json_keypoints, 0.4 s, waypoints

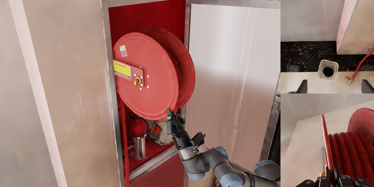R 337 -182 1532, 50 5 86, 23 -97 -7, 11. L 366 344 1039, 45 -1 -89, -2 -100 0, 87. Camera -286 477 2069, 70 -56 -44, -64 -77 -4
{"right": {"points": [277.2, -188.2, 1428.7, 333.5, -166.7, 1533.6, 340.7, -197.0, 1531.3]}, "left": {"points": [312.1, 345.6, 1146.0, 365.4, 290.8, 1039.0, 367.5, 398.1, 1038.9]}}

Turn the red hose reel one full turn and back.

{"right": {"points": [387.7, -177.8, 1340.5, 437.3, -158.2, 1448.9, 443.9, -185.4, 1447.2]}, "left": {"points": [312.1, 345.6, 1146.0, 365.4, 290.8, 1039.0, 367.5, 398.2, 1038.9]}}
